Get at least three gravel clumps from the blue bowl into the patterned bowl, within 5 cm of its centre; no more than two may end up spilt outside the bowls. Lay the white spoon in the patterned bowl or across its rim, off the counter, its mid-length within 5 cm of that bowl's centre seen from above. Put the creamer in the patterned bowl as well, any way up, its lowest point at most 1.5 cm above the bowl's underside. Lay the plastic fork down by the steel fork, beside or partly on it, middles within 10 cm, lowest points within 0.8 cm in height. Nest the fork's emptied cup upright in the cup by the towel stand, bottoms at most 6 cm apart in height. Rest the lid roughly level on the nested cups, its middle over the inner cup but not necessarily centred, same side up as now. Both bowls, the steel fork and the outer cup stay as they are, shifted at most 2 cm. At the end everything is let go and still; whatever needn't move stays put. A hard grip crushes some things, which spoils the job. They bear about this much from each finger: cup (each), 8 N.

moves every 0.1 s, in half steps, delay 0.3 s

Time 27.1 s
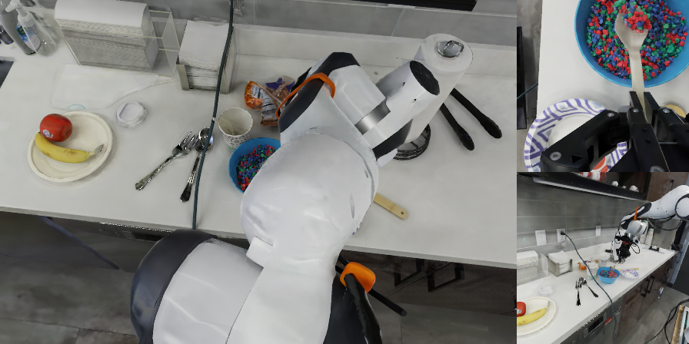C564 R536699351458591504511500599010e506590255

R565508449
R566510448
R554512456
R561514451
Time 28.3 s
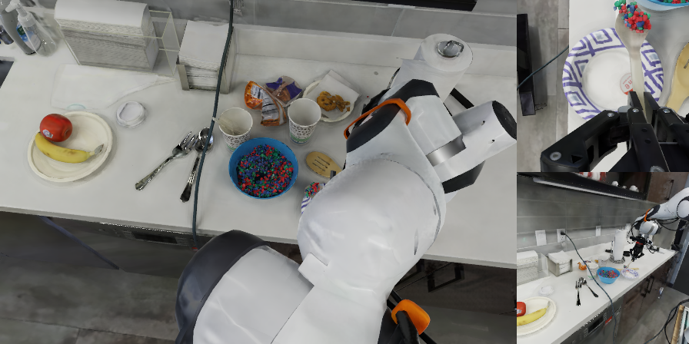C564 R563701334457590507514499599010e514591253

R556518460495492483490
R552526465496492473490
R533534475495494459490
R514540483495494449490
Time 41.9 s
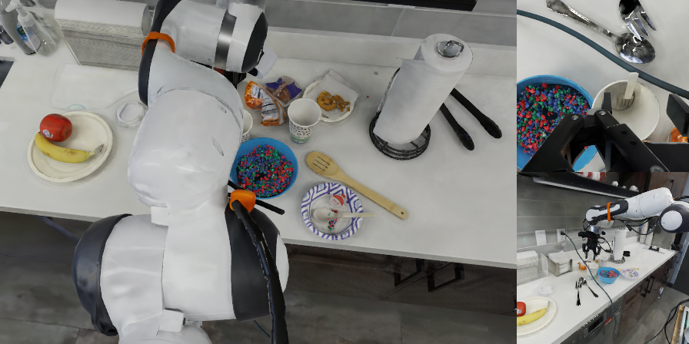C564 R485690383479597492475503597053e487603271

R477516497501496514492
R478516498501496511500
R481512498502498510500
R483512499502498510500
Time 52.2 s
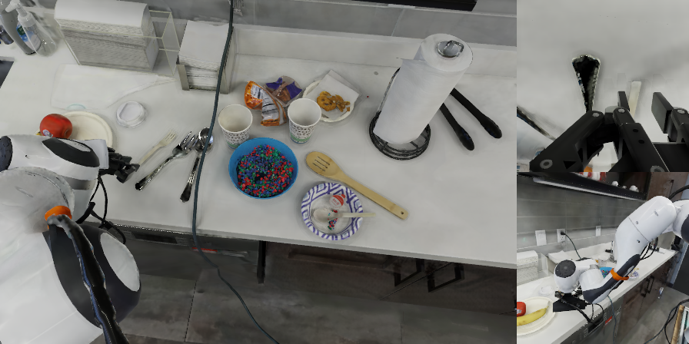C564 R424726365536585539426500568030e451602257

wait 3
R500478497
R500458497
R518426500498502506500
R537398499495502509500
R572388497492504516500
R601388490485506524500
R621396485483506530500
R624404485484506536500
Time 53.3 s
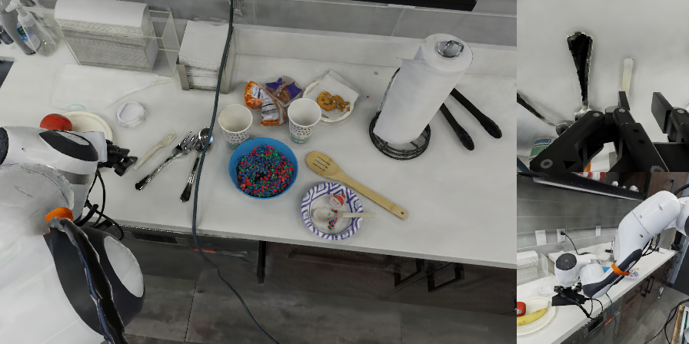C564 R426717368534585541427496568030e454599255

R610424482485504534500
R596440480487502531500
R580454481490500528500
R574466483491500526500
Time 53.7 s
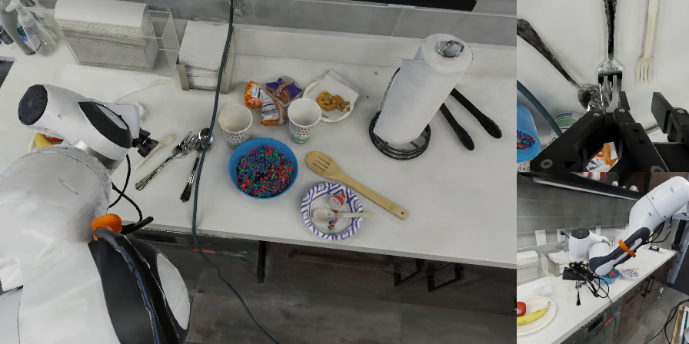C564 R444702371525590535432491572030e466589251

R575474487491500526500
R579476489493500525500
R583480493493498525500
R583482496494498523500
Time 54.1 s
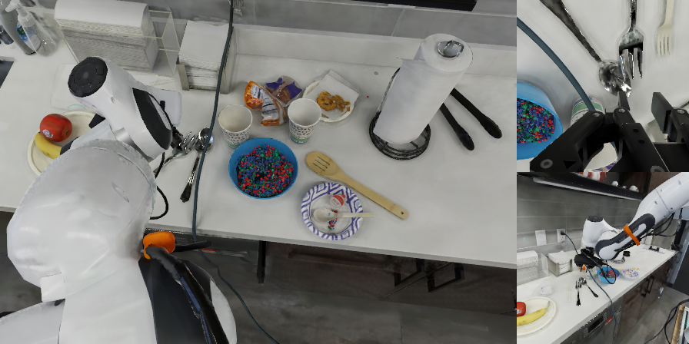C564 R459696371515594531436485575030e476584248

R582484497494498523500
R581484496494500523500
R579486498494500523500
R577484498494500523500
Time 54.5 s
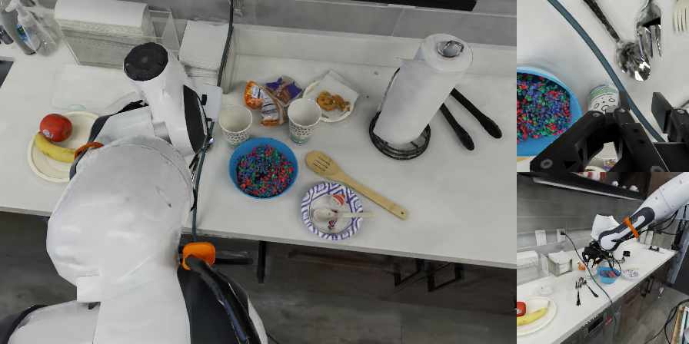C564 R474694372506596528439481577030e482583247

R547486497493498518500
R538484498493496518500
R527484502493496518500
R526484503493496518500
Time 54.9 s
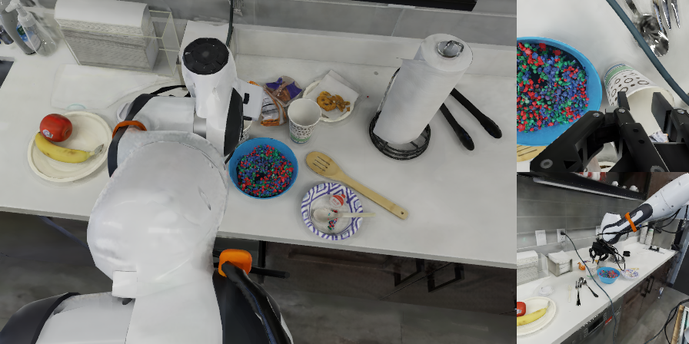C564 R489693372498596527443477579030e486583247

R527486504495496516500
R522488505494496513500
R508492506495494512500
R501494508495494512500
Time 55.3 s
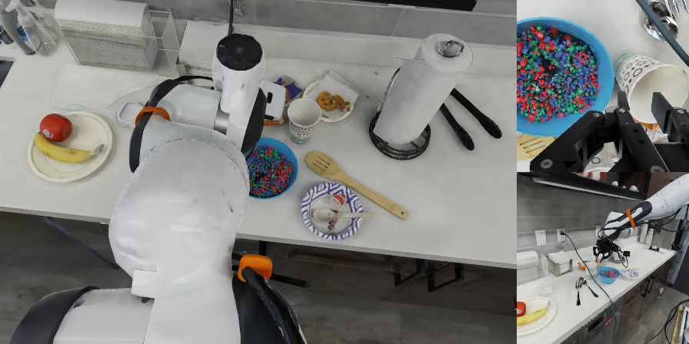C564 R496692372494597525446475580030e489583248

R498494509495494512500
R501496508495496512500
R504494508495496512500
R505494509495496512500
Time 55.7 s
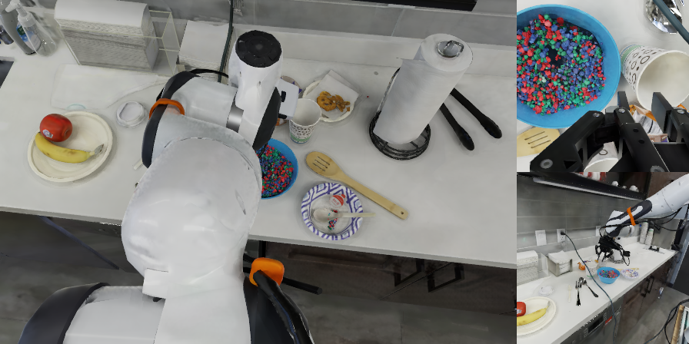C564 R500691372491597525447475581030e490583248

R502494510495494512500
R497494510497494510500
R491496508497494510500
R486496507498494509500
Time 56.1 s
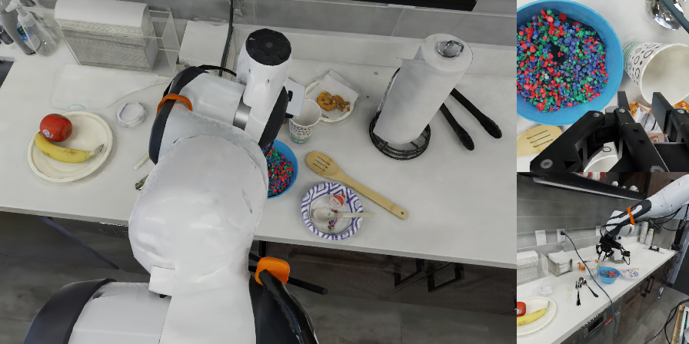C564 R503691372490597524448474581030e491583248

R485496506498494509500
R486496507498494509500
R486494507498494509500
R489496507498496506500
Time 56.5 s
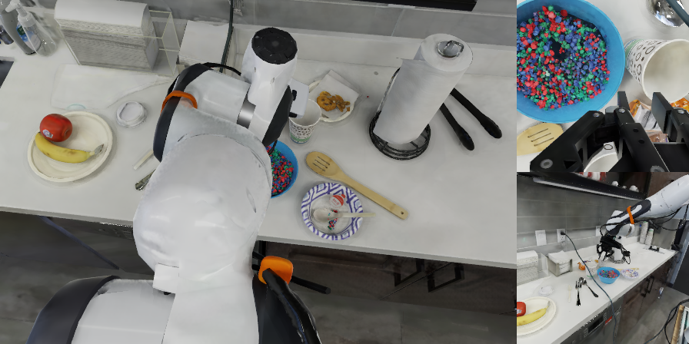C564 R504691372489597524448474581030e492584249

R495496506
R497500503
hold
hold
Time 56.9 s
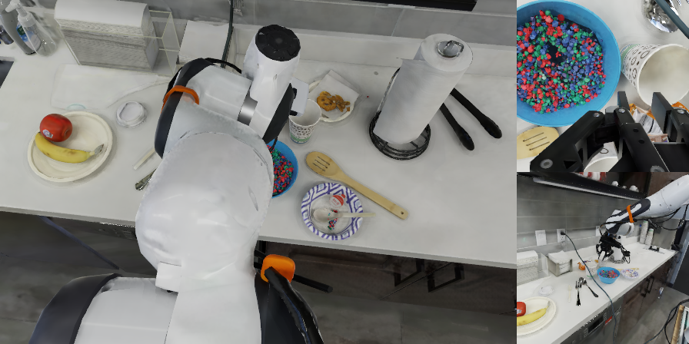C564 R502691373486596523447473580030e492584249

hold
hold
hold
hold
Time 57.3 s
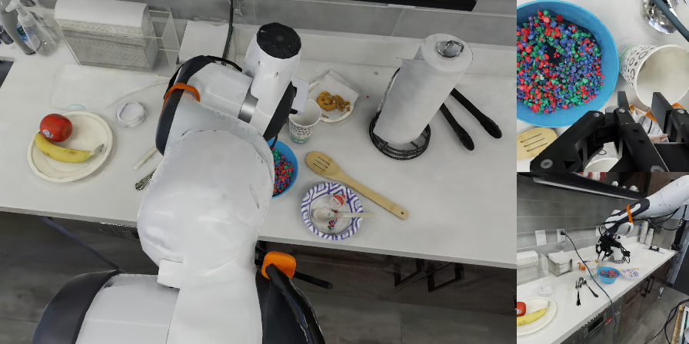C564 R502691373485596522447473580030e492584250

R493514505
R488530511
R483546517
R483552524
R487548528
R490542528
R494534526
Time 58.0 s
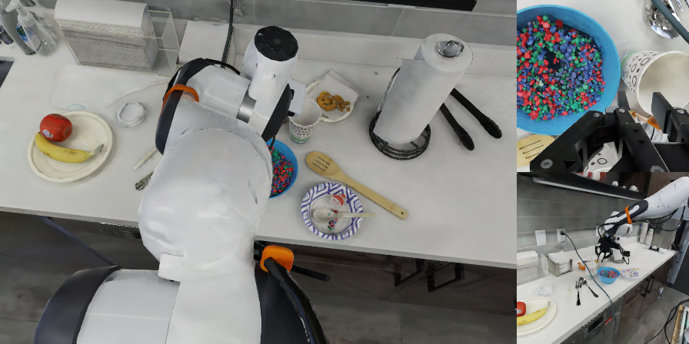C564 R500694373485597521446474580030e492586252

R494528523
R496518520
R498516519
R499516517
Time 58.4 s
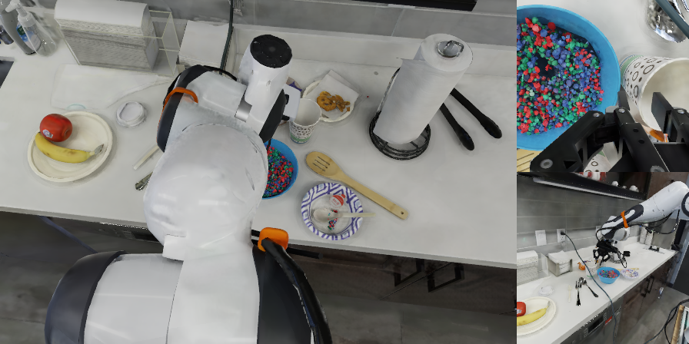C564 R498701375484597520446475581030e492588256

R499518517
R496520517
R497516516
R499510514
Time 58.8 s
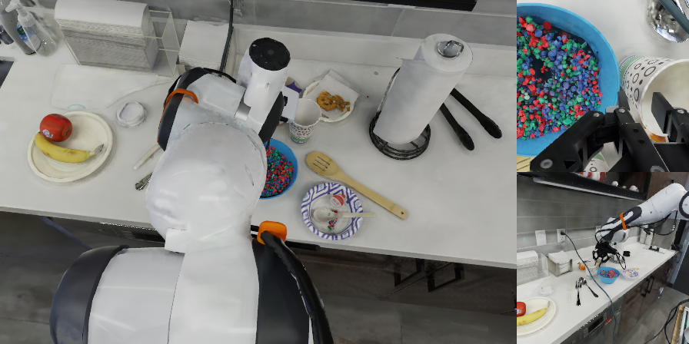C564 R498703376484597520447475581030e492590257

R500506513
R500502513
R500500513
R500502510
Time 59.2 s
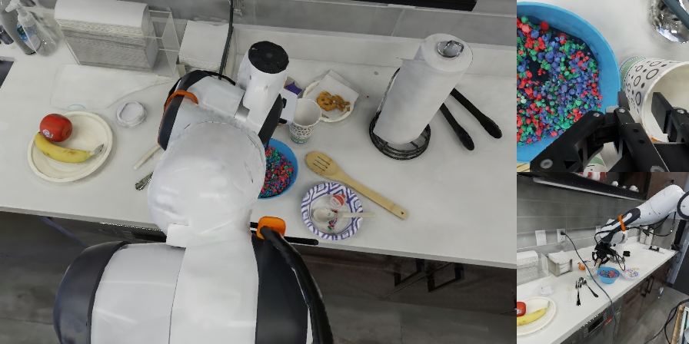C564 R498705377484597520447475581030e491590258

R498502506
hold
hold
hold
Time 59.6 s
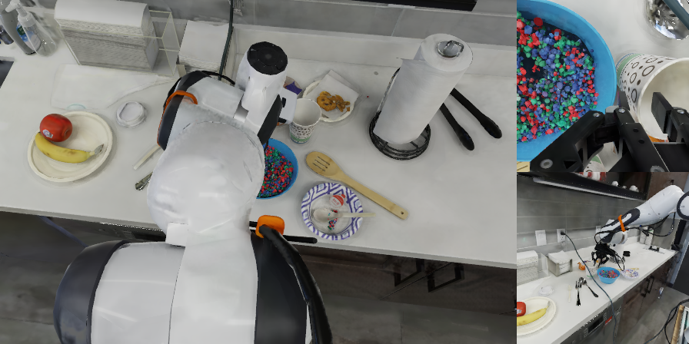C564 R498705378485596522447474580030e491591259

R503500497
R503500497
hold
hold
hold
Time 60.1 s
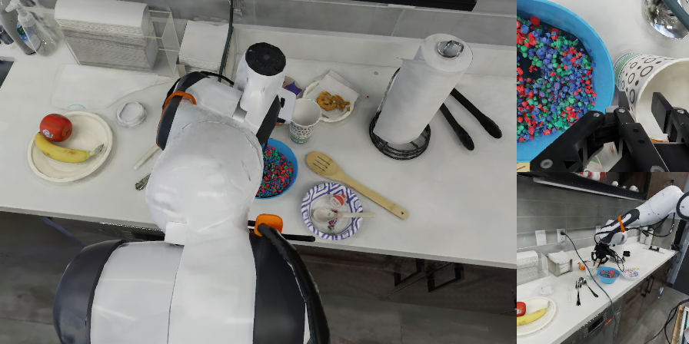C564 R498706379485596522447473580030e491591259

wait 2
R500500497499500502473
R500500497499500502473
R501500496499500502476
R501500496500498500485
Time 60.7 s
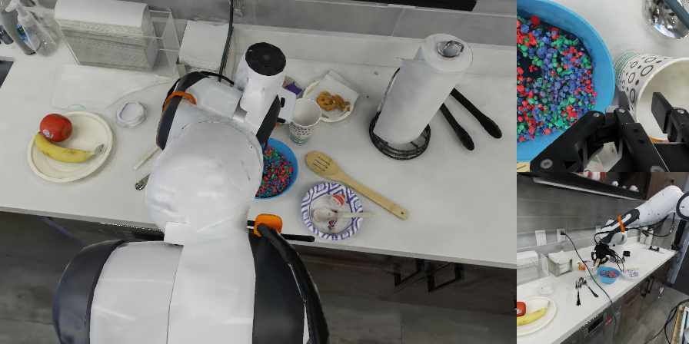C564 R498706379486596523447473580029e491591259

R501500496500498500494
hold
hold
hold
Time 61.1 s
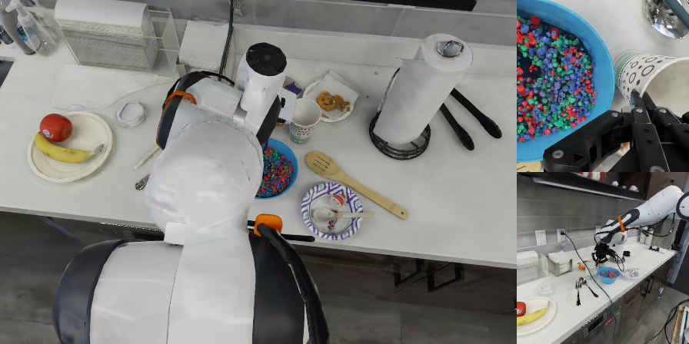C564 R498706379485596523447473580005e491591259

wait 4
R505486497
R511472496
R514444496
R512420495
R512384495
R511358496
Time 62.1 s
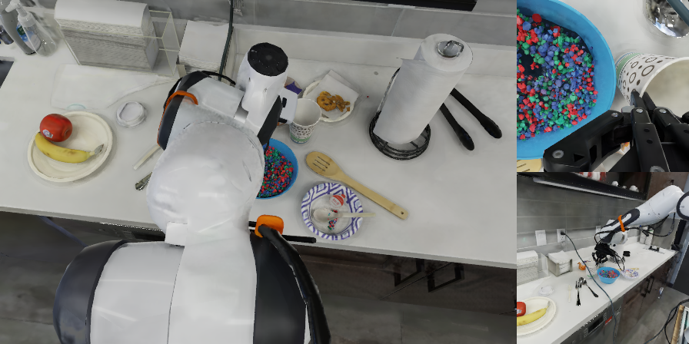C564 R499705379485596523447473580005e491590258

R527344502
R540340505
R568380509495504496495
R587422514495504496495
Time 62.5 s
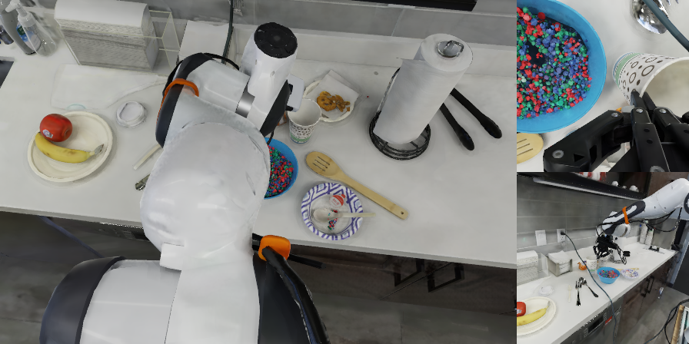C564 R500690378483596524446471579005e492586253

R600460517494504495495
R579484518494502495495
R579498523494500495495
R580504529495500496495
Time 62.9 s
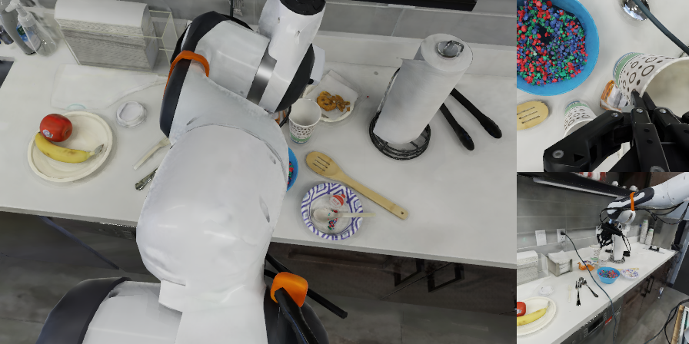C564 R508672378483595525447470579005e494583248

R591506533
R576504531
R571502530
R561500529
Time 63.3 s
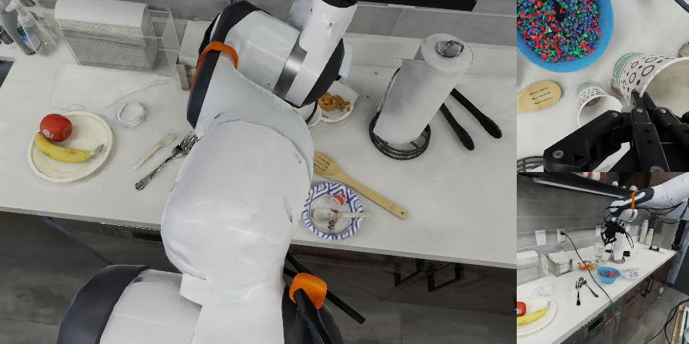C564 R520671378484596524447472580005e497585250

R556498530
R551498529
R545498527
R531500525
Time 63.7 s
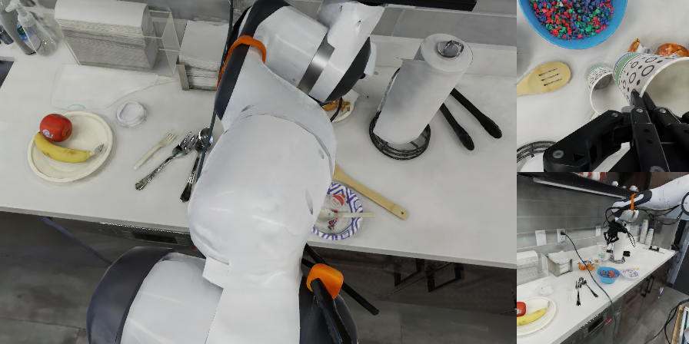C564 R530672380485596523447472580005e500587253

R525498523
R523498522
R525498520
R526498519
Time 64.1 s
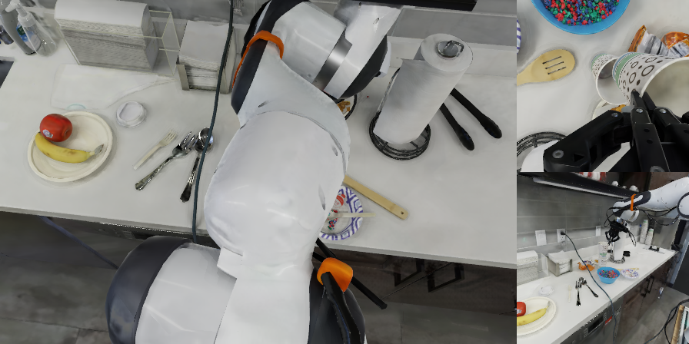C564 R536672381485596523447472580005e502589255

R526498519
R525498520
R519498518
R512498517
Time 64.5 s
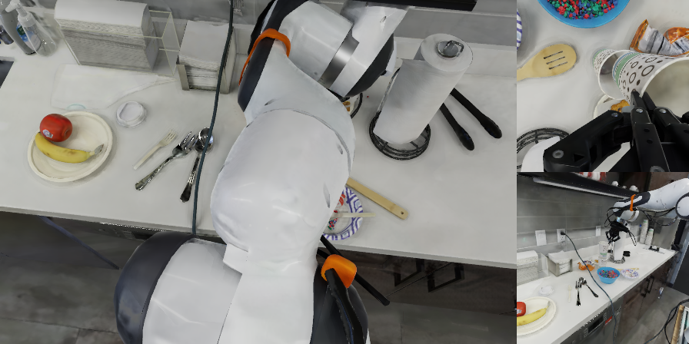C564 R539672382485596523447472580005e503590257

R507498516
R506498515
R506498515
R506498515
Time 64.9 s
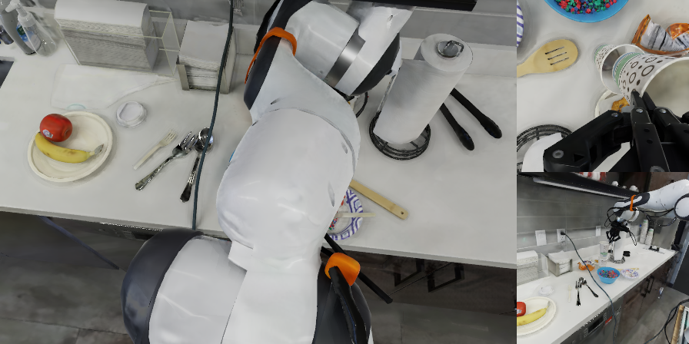C564 R541672382485596523447472580005e504591258

R506498515
R505498512
R504496508
R502496504
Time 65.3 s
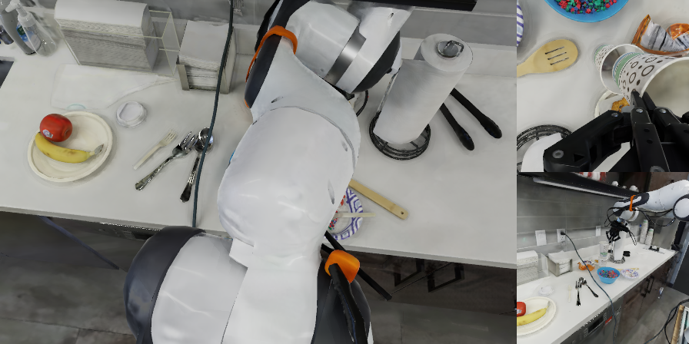C564 R541673383484596522447473580005e504592258

hold
hold
R498500496
R498500496
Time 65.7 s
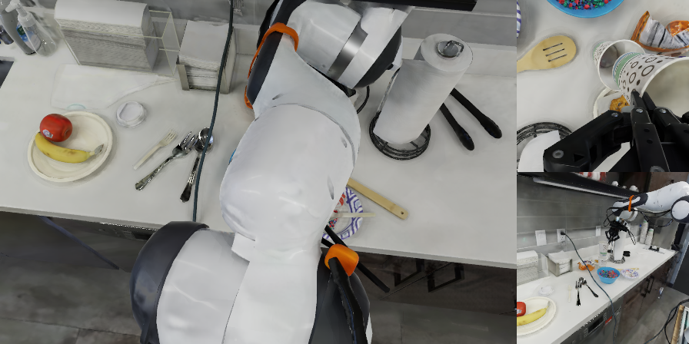C564 R542672384485596522446473580005e504594260

R498500496
R498500496
R498500496
R498500496
R498500496
R499512492
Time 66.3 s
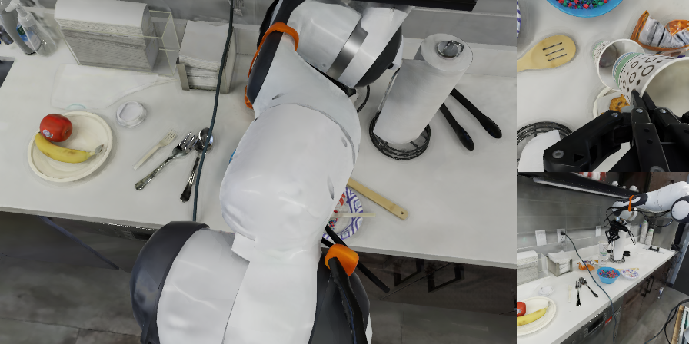C564 R542672384485596522447473580005e504594260

R501524486504500501495
R500548487
R502564491
R502576494505498497495
R501580498505496497495
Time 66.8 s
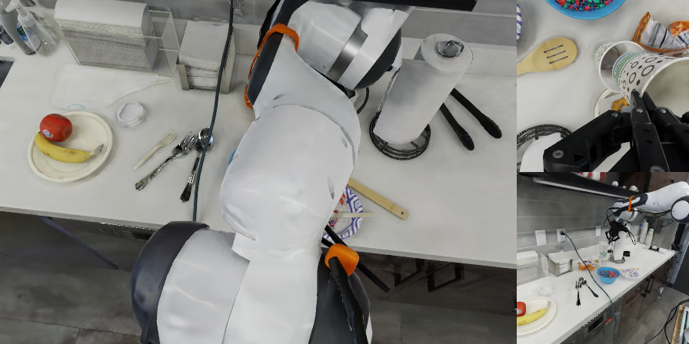C564 R542674384484596522448473581005e504594260

R499562504505496497495
R499556507507496498495
R500548510507494498495
R500536510507494498495
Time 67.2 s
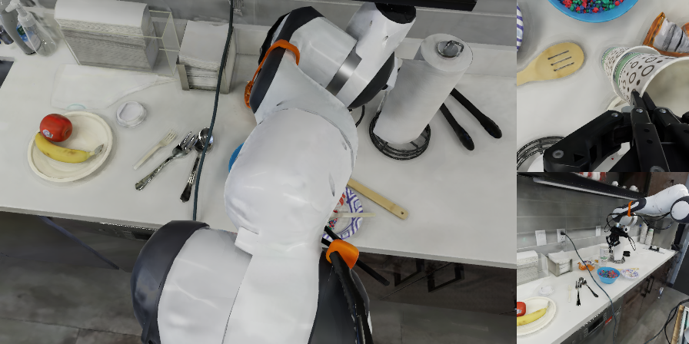C564 R542684382484596521449473582005e504594261

R500536510505494497495
R502534510507496495495
R502532510508496496495
R502528510507496498495
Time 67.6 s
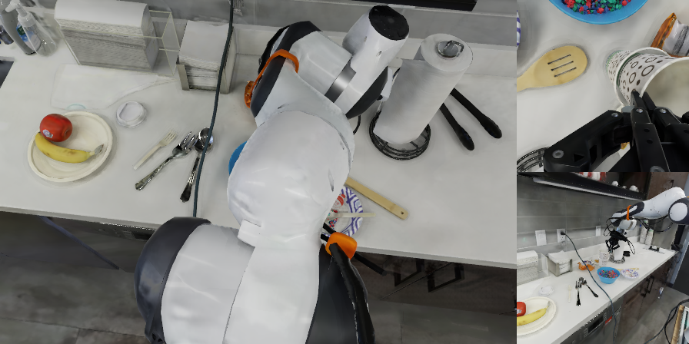C564 R542691381483596521449473582005e505596262

R501526508507496498495
R502524510505496497495
R502524510505494497495
R501524511505494497495
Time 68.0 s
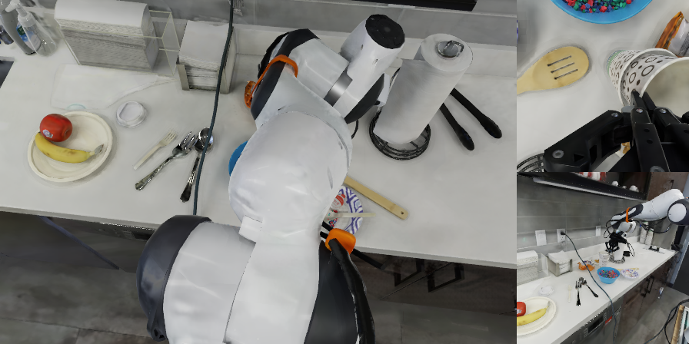C564 R542695381483596522449473582005e505596263

R501522511507494498495
R501516511508496496495
R502512510508496496495
R502508510507496498495
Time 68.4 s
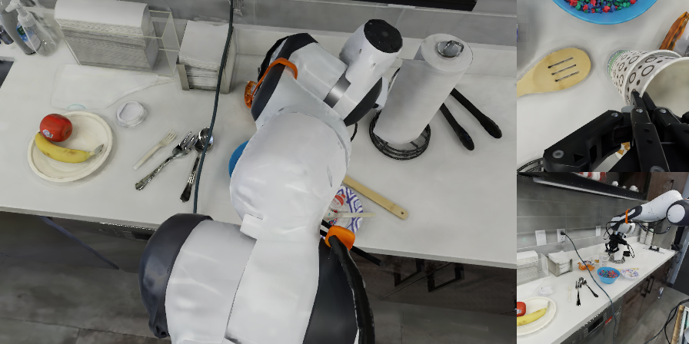C564 R542697381483596521449473582005e505597264

R501506508507496498495
R501504508505496497495
R502504510505494497495
R502504507505496497495
